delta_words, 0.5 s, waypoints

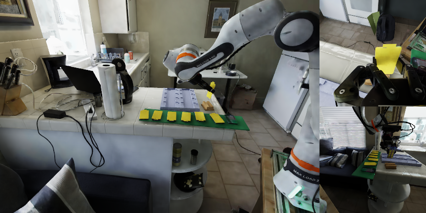R 307 333 883, 80 57 16, 20 -1 -98, 48. Camera 460, 0 45 89, 100 -1 0

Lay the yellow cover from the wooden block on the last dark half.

R right 51 up 1 near 58 tipnear 7 ccw 20 tipleft 20 close 40
